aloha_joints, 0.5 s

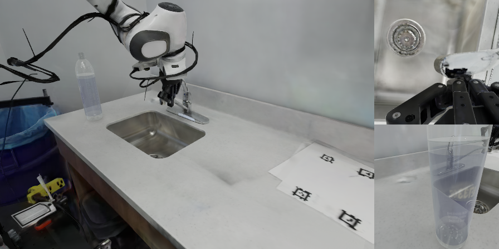R joints -2 8 3 -122 27 143 61, 621 51 121, 25 29 -92, 95 13 30, 0. Camera 78 -481 404, 69 57 -44, 64 -77 0
[-0.038, 0.133, 0.048, -2.134, 0.465, 2.499, 1.057, 0.00]

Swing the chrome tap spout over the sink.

[-0.036, 0.104, 0.055, -2.159, 0.485, 2.506, 1.072, 0.00]
